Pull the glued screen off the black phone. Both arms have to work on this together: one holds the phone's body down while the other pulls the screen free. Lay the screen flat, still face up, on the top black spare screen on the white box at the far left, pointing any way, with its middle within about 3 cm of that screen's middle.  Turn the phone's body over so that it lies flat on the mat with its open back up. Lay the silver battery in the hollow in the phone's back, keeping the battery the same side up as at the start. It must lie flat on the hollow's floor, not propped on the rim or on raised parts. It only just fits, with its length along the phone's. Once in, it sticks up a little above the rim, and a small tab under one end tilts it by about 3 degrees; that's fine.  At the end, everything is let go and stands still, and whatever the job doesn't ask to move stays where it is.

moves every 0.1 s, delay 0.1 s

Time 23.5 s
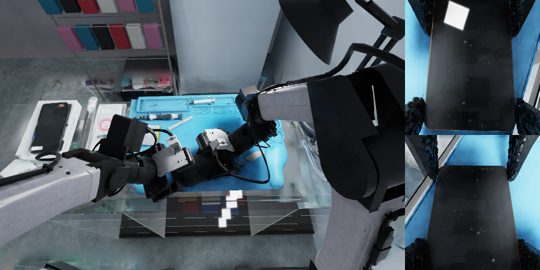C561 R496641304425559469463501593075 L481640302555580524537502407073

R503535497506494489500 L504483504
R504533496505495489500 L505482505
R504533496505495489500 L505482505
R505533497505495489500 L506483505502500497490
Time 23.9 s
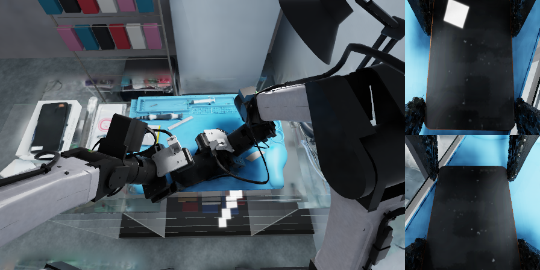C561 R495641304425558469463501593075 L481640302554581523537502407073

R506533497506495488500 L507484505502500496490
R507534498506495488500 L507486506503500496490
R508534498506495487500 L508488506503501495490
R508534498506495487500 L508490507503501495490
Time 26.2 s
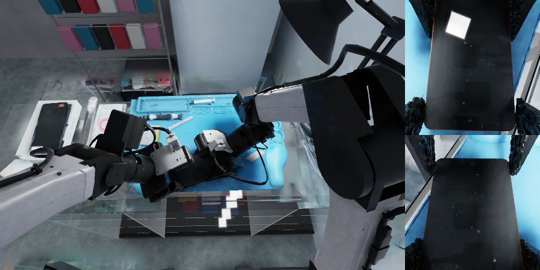C561 R494641303424557468462501593075 L480637301552582523538502408073

R508533499506495487500 L498498500503502496490
R508533499506496487500 L493505496
R508533499505496487500 L488512493
R508533499505496487500 L487515493500501504490
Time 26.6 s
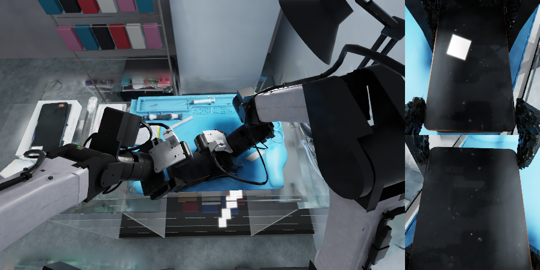C561 R494641303424557468462500592075 L482632302559577525537501407073

R508533499505496487500 L486518492500501506490
R508533499505496487500 L486521492499501508490
R508533499505496487500 L485523491499501509490
R508533499505496487500 L485523491499501509490
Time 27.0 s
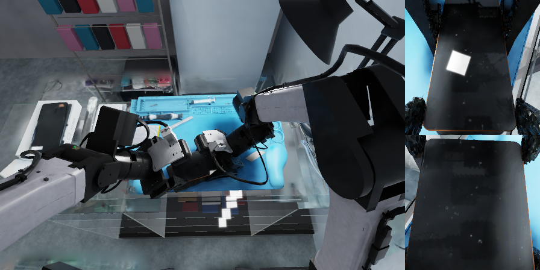C561 R494641303424557468462500592075 L483631303562575525537501407073

R508533499505496487500 L485523491499500509490
R508533499505496487500 L485523491498500509490
R508533499505496487500 L486521491497499508490
R508533499505496487500 L487519491496498508490
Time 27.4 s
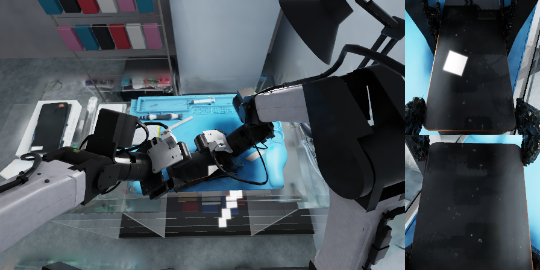C561 R494641303424557468462500592075 L482632303562574526535504407073

R508533499505496487500 L489516492495498507490
R508532499505496487500 L490514493495498506490
R508533499505496487500 L491513493495498506490
R508533499505496487500 L492512492494498505490
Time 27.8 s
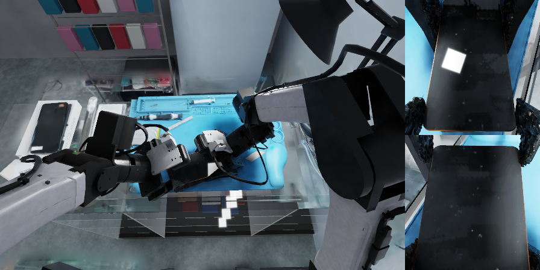C561 R494641303424557468462500592075 L481633302560575527535506406073

R508533499505496487500 L493510493495498504490
R508533499505496487500 L494509494495498503490
R508533499505496487500 L495508495495498503490
R508532499505496487500 L495508495495498503490
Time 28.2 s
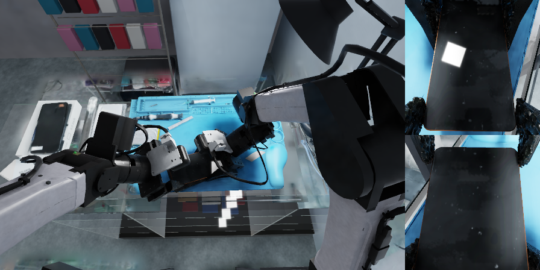C561 R494641303424557468462500592075 L481633302560576527535506406073

R508533499505496487500 L495507495496498503490
R508533499505496487500 L495506495496498503490
R508533499505496487500 L495506495496498503490
R508533499505496487500 L496506495496498502490
R508533499505496487514 L498502496497498501490
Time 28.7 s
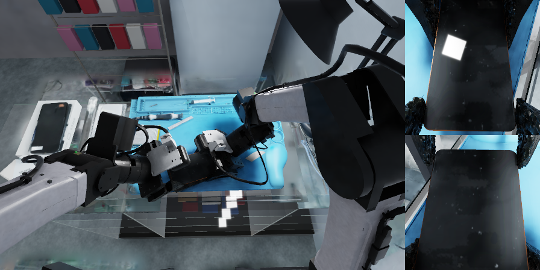C561 R494641303424557468462500592075 L481634302559576527535506406073

R508533499505496487500 L501499498498497499490
R508533500506496487496 L501496499499498497490
R506534504508496487492 L500495499500499496490
R507533502507496487500 L495494496500499496490
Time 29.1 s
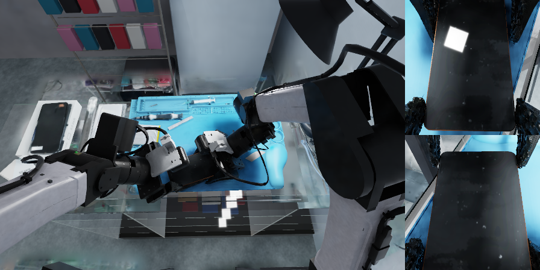C561 R494641303424557468462501592080 L480635301557578526536504407073

R508533500505496487500 L491493494501499495490
R508533500505496487500 L485491492502500495490
R508533500505496487500 L484487493505502493490
R508533500505496487500 L480480494508503492490
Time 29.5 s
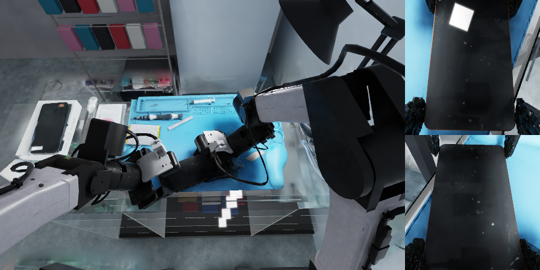C561 R494641303424557468461500592077 L473638298554580524540500408073

R508533500505496487500 L477477493509504490490
R508533499505496487500 L474475493510505489490
R508533499505496487500 L474474494511505489490
R508533499505496486500 L479477495510505491490
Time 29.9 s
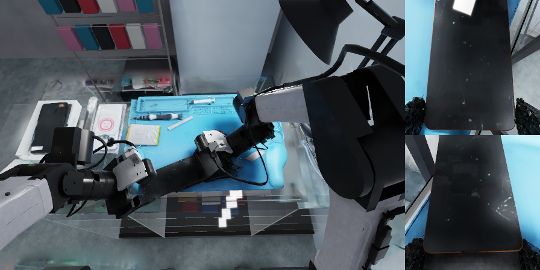C561 R494641303424557468462500592078 L462637293557578524542498409073

R508533499505496487500 L487478497510506493490
R508533499505496487500 L499479502511508493490
R508533499505496487500 L505479507511507493490
R508533499505496487500 L509479511511506493490
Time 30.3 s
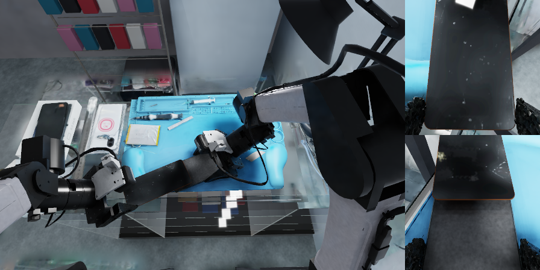C561 R494641303424557468462500592078 L454636289558578524542497409073

R508533499505496487500 L510479513510504493490
R508533499505496487500 L509479514510503493490
R508533499505496487500 L509479515510503493490
R508533499505496487500 L509480516511503493490
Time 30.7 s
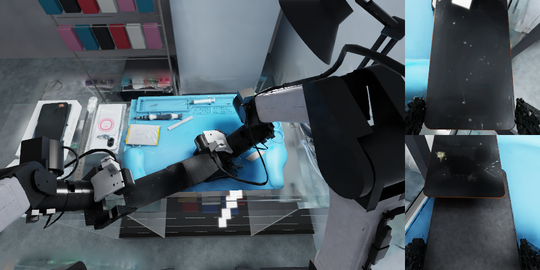C561 R494641303424557468462500592078 L454636288558578523540497408073

R508533499505496487500 L509481515510502493490
R508533499505496487500 L508485511508501494490
R508533499505496487500 L506489509506501495490
R508533499505496487500 L504493507504501496490
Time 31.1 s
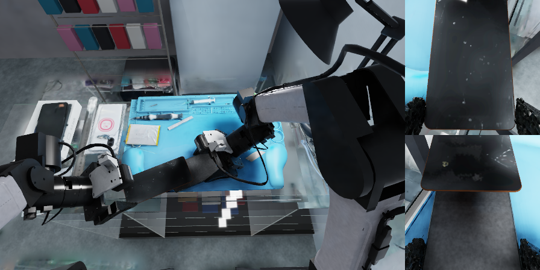C561 R494641303424557468462500592078 L455633290561575527539501408073

R508533499505496487500 L503496505503500498490
R508533499505496487500 L501499504
R508533499505496487500 L500501502
R508533499505496487500
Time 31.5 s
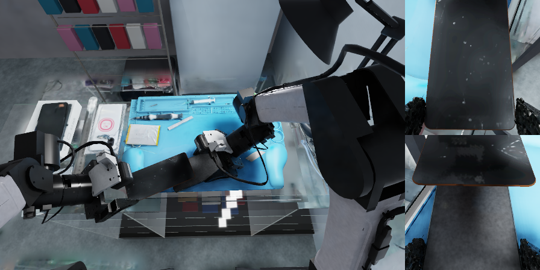C561 R494641303424557468462500592078 L456631292563572528538502408073

R508533499505496487500
R508533499505496486500 L500502499
R508533499505496487500 L500502498
R508533499505496487500 L500502498
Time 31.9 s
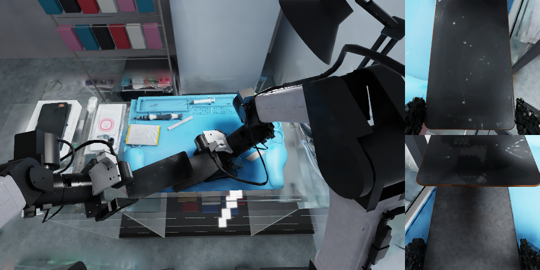C561 R494641303424557468462500592078 L456631292563572529538504408073

R508533499505496487500 L500502498
R508533499505496487500 L500502498
R508533499505496487500 L500502498
R508533499505496487500 L500502498
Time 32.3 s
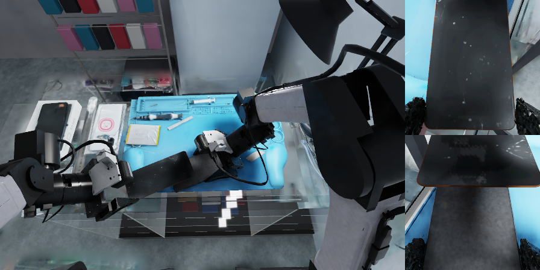C561 R494641303424557468462500592078 L456631292563572529539503408073

R508533499505496487500 L500502498
R508533499505496487500 L499502498
R508533499505496487482 L495500498
R508533499505496487482 L490498498499498500490
R510534499506495485487 L477491503500491500490
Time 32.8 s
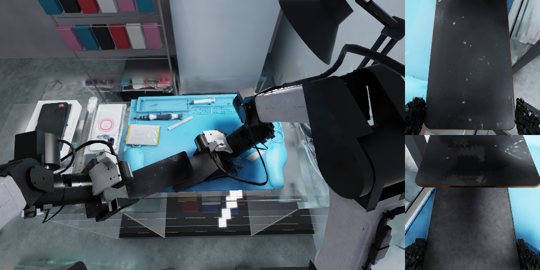C561 R494641303424557468462500592074 L456631292563572529539503408073

R509533500506496486487 L466484507499485500490
R509532499505496486487 L455473514499477500490
R509532499505496486490 L448465521499472501490
R508528499505496487490 L443465524498467500490
